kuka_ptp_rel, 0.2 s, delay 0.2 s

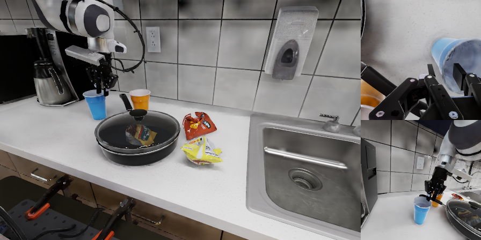R joints 6 21 14 -120 9 143 10, 556 224 130, -1 19 -98, 1 98 19, 32. Camera 3 -312 370, 84 29 -46, 34 -94 1

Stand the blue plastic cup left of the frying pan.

PTP_REL {A1 0.29, A2 1.01, A3 -0.14, A4 0.05, A5 -0.07, A6 0.96, A7 0.05}
GRIP(32.3)
